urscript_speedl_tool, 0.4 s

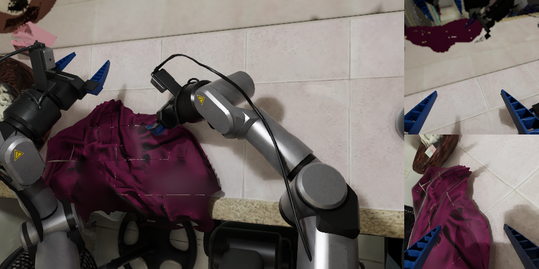R -403 792 130, -82 58 -2, 40 60 69, 101. L -517 626 246, 24 56 79, 96 2 -30, 101. Camera 866, -34 94 9, 94 34 0

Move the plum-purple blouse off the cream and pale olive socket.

speedl(in_tool([-0.014, -0.001, -0.002, 0.01, 0.01, -0.01]), a=5) # right
rq_move(63) # right
speedl(in_tool([0.000, 0.000, 0.000, 0.00, 0.00, 0.00]), a=5) # left
rq_move(0) # left
